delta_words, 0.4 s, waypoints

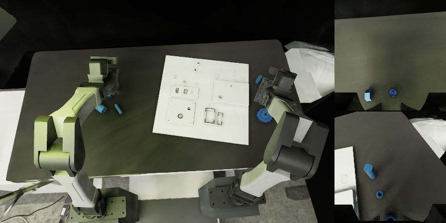R 391 854 420, 25 74 62, 93 0 -37, 39. L -237 835 467, 3 75 66, 100 0 -5, 32. Camera 877, -1 92 40, 100 1 0

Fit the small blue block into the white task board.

R right 0 open 1 L right 6 down 23 away 23 cw 1 close 1
